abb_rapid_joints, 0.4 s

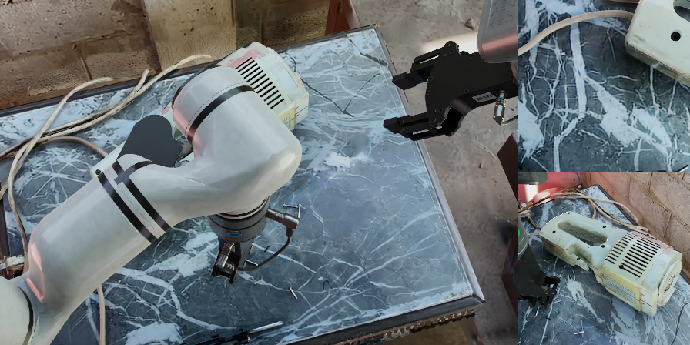R joints 37 69 -73 -85 -89 -98 148, 403 -204 152, 31 53 -79, 87 -49 1, 45. L joints -95 -103 121 57 103 98 -299, 333 -16 15, 0 0 -100, 79 -61 0, 15. Camera 119 21 790, 36 -10 -93, -26 -96 0
T_ROB_R: MoveAbsJ [36.9,69.0,-72.8,-85.3,-88.9,-98.4,147.9], vmax, fine, tool0;
T_ROB_R: g_MoveTo 45.4;
T_ROB_L: MoveAbsJ [-94.9,-103.3,120.7,57.5,103.4,98.4,-299.5], vmax, fine, tool0;
T_ROB_L: g_MoveTo 15.2;

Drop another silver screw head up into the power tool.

T_ROB_R: g_MoveTo 45.9;
T_ROB_L: MoveAbsJ [-94.3,-104.2,121.2,56.6,104.0,97.4,-299.0], vmax, fine, tool0;
T_ROB_L: g_MoveTo 15.3;
